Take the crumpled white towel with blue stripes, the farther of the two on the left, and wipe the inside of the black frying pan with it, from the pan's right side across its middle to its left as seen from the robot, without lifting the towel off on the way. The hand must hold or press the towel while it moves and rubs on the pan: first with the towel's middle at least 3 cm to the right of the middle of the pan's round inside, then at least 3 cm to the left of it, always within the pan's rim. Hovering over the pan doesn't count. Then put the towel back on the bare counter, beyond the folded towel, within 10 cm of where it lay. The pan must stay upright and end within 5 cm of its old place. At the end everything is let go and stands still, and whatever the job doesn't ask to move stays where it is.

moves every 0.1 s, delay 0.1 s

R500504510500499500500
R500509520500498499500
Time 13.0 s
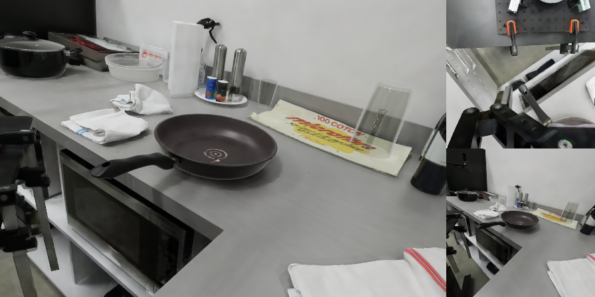C526 R442495341479598506464487592089e337417322

R501514533500497498500
R503519543500497498500
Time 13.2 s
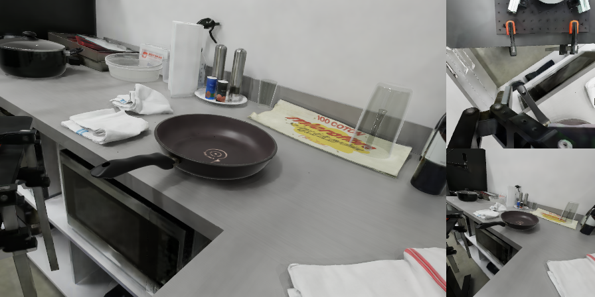C526 R441496343479598505462487592089e338417321

R503521548500497498500
R503522549500497498500
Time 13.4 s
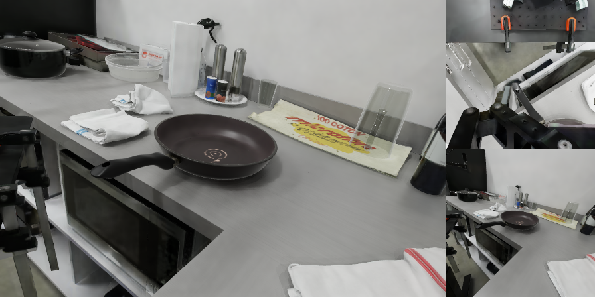C526 R441498349480598505460488591089e338417321

R503522549500497498500
R503521549501498498500
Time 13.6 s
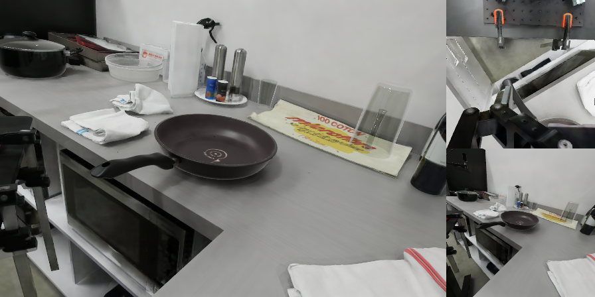C526 R441502356481598504457488590089e340416321

R503516537
R503516537501499498500
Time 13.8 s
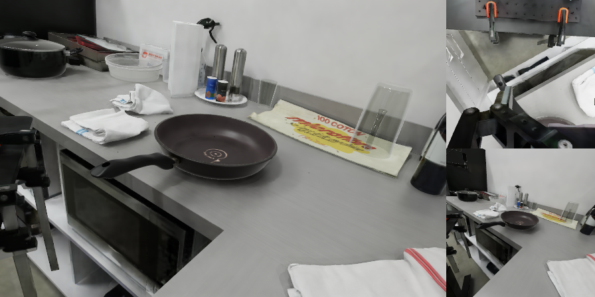C526 R441505362482598503455489589089e342415321

R504517540501498498500
R503519546501498498500
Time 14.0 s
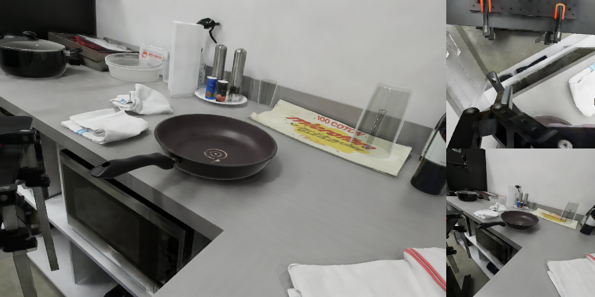C526 R441507367482598503454489588089e344414321

R502516538
R502517539500499498500
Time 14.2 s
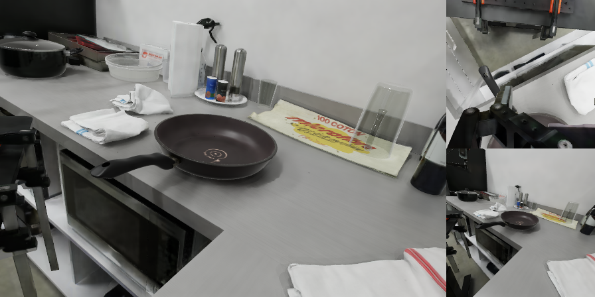C526 R441509373483599503452489587089e347412322

R503518541500498498500
R503520546501498498500
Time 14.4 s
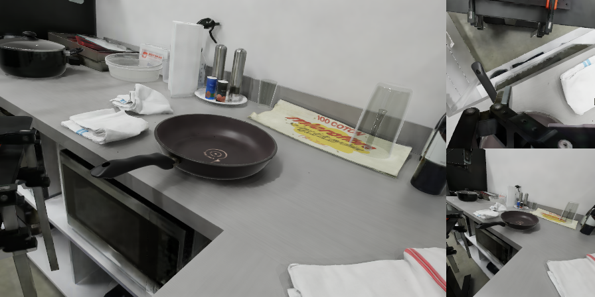C526 R441511378484599502450490586089e350411323

R502516538
R502517539501499499500
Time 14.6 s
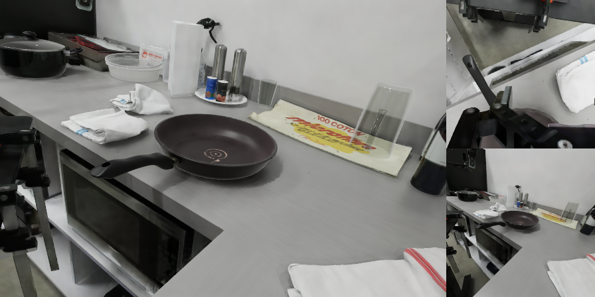C526 R441514383485599502448490585089e353410324

R504517541501498499500
R504518547501498498500
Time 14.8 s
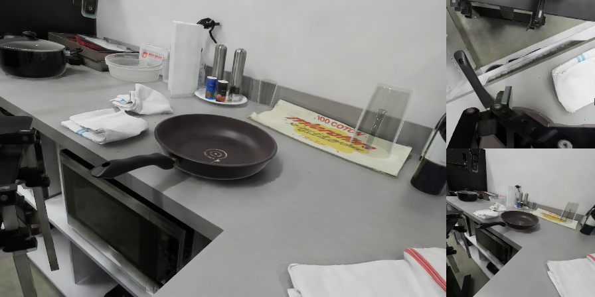C526 R441517388486599502447491584089e356408326

R504514540
R504514542500499499500
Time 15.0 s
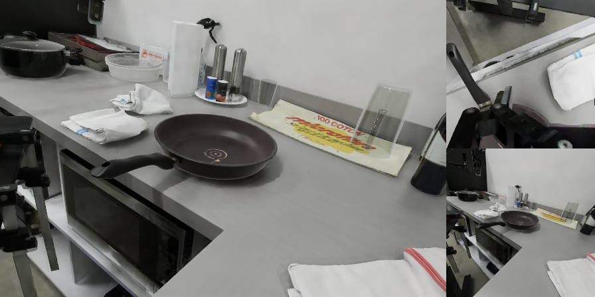C526 R441520393487599502445491583089e359407328

R505514545500498500500
R506516551501498499500
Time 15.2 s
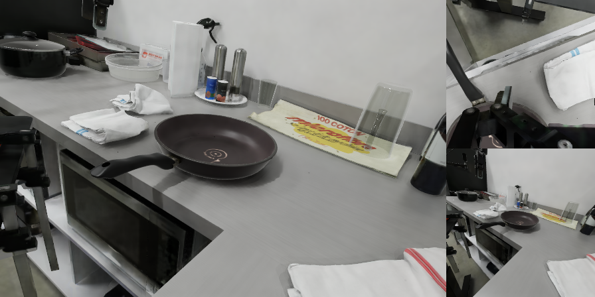C526 R441522398488599501443492582089e362406330

R505513543
R505515544501499500500
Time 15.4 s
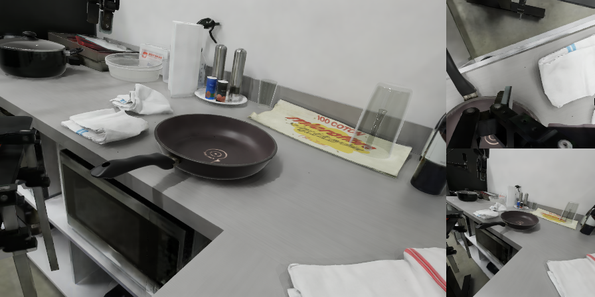C526 R441524404489599501442493581089e366405333

R505516546501498500500
R505518552501498499500
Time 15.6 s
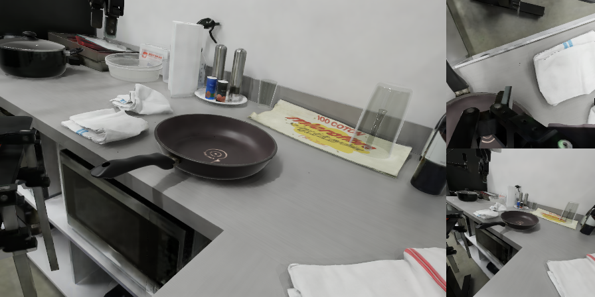C526 R441527408490599501440493580089e370405337

R504514544
R504516545501499500500
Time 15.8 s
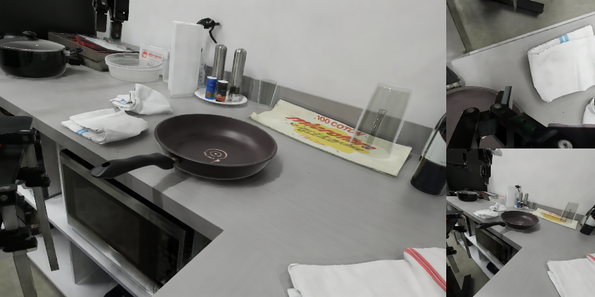C526 R441529414490600501439494579089e374405340

R505517546501498499500
R506518550500498499500
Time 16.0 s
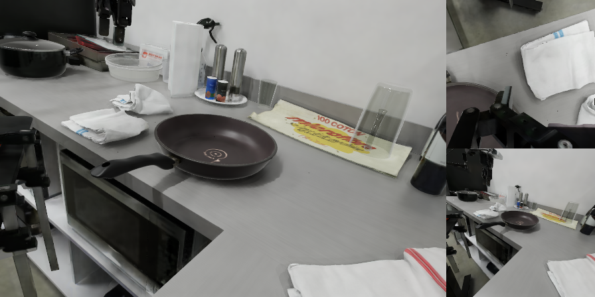C526 R441531420491600501438493578089e378405344

R505515542
R506516543500498499500
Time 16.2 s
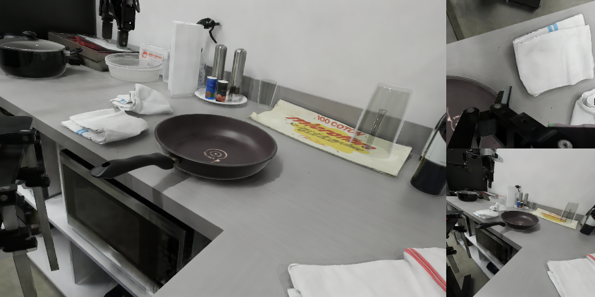C526 R440534426491600501436493577089e382405347

R508517545500497498500
R508519549500497497500
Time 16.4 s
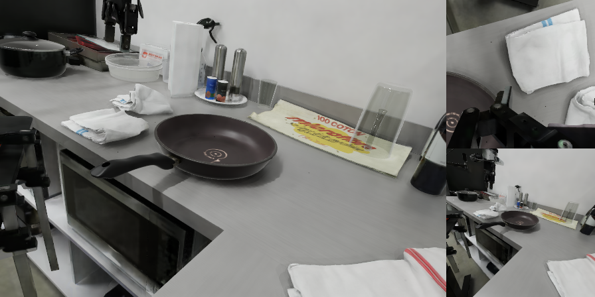C526 R440536431491600501435493576089e385406351

R507516541499498497500
R506517543500498498500
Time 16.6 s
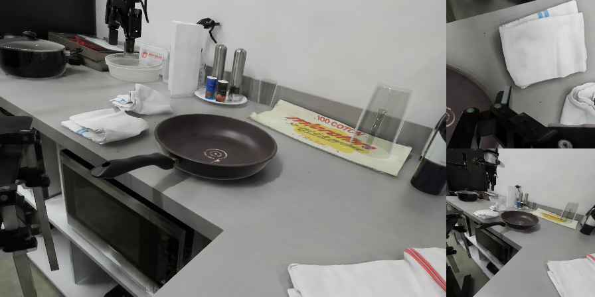C526 R441538436492600501434494575089e389407355

R507518545500497498500
R507519550500497497500
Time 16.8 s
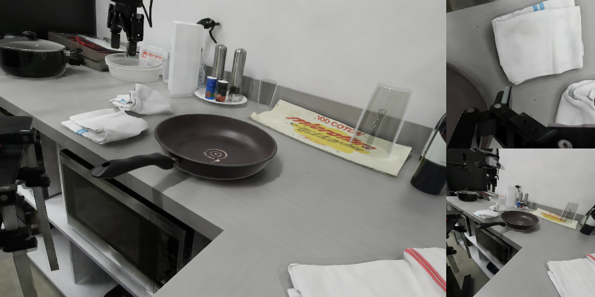C526 R441541441492600501432494573089e393408359

R507516542500498498500
R506517544500498498500
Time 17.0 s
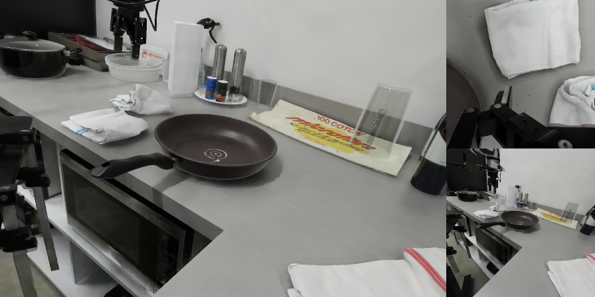C526 R441543447493600500431495572089e396410362

R507518546500497498500
R507519551500497497500
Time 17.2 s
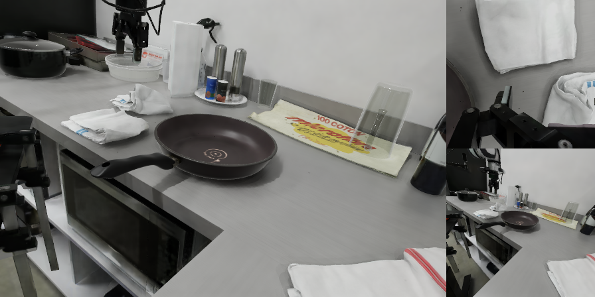C526 R441546452494600500430496571089e399412366

R506516543500498497500
R506517544500498497500
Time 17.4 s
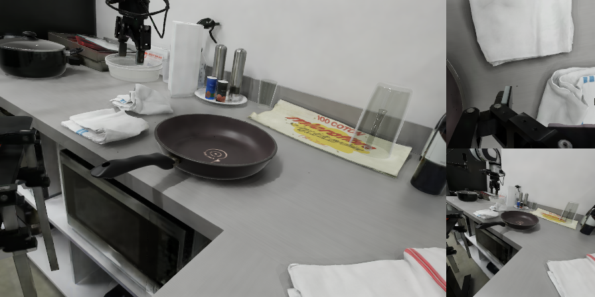C526 R441548458495600500428496569089e402415370

R507518546501497497500
R508519550501497497500
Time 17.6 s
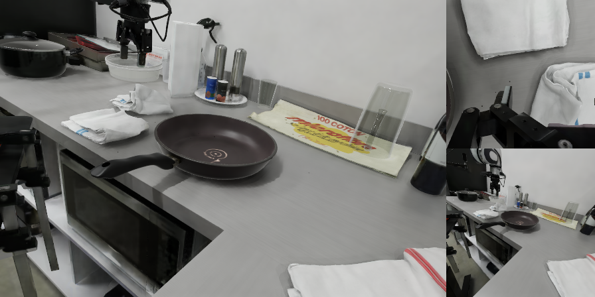C526 R440551463495600500427497568089e404418374

R509516542501498497500
R509517541500498497500
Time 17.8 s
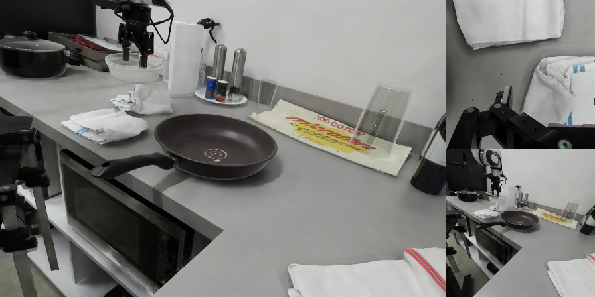C526 R440553469496600500425497566089e406420378

R510516538500498497500
R509514536500499497500
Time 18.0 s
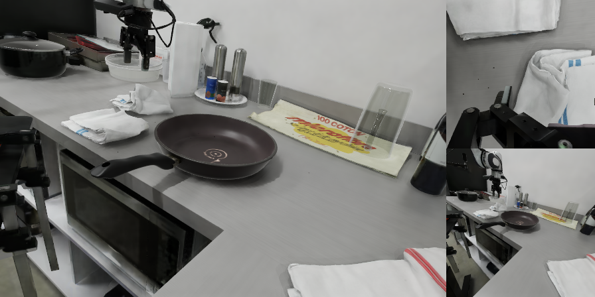C526 R440555473496600500424497565089e408424381

R508512532
R508510528499499497500
